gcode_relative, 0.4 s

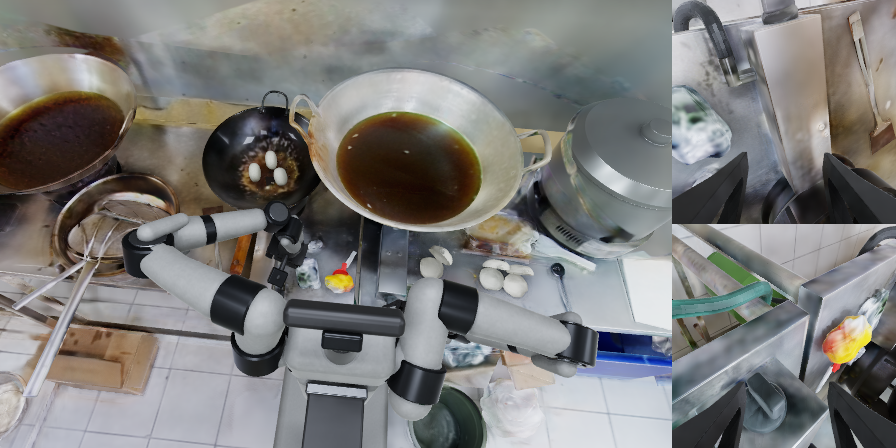R 204 -144 60, 35 64 -68, -3 73 68, 51. L 293 193 170, 7 40 -91, 16 90 40, 47. Camera -177 2 1185, 51 3 -86, 9 -100 1

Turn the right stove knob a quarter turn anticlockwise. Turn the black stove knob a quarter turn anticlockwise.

T1 G91 G1 X11.2 Y-24.0 Z6.9 A1.2 B-0.8 C-1.5 S50.9
T2 G91 G1 X-35.6 Y8.0 Z-33.5 A4.8 B-2.9 C0.0 S46.2
